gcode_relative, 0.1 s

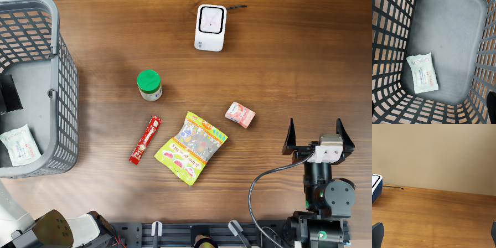R 244 -272 200, 100 -8 1, -8 -98 17, 101. L 266 425 316, 32 26 -91, 29 -94 -17, 97. Camera 30 29 904, 30 0 -95, -2 -100 -1

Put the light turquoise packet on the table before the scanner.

T2 G91 G1 X-2.3 Y5.2 Z-11.8 A-0.8 B1.1 C0.9 S97.6
